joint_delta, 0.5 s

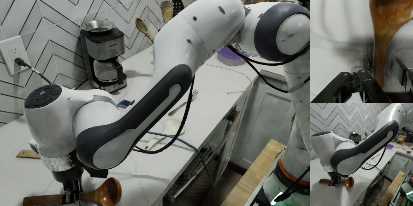R joints 25 29 33 -99 -20 124 12, 396 532 16, 0 1 -100, -80 61 0, 41. Camera 2 641 614, 55 -57 -61, -72 -70 1

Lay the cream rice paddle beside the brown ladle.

R439419544499539369372511
